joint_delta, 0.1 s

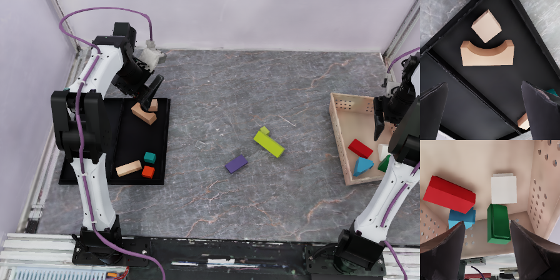R joints -22 127 107 -75 2 -15, 344 -459 77, -7 0 -100, -12 -99 1, 53. L joints -2 122 106 -60 9 33, 442 280 105, 24 -18 -95, -59 -81 0, 83. Camera -184 24 955, 50 3 -87, 4 -100 -1

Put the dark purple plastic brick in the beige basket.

R549423450487494603501 L500500500500500500501
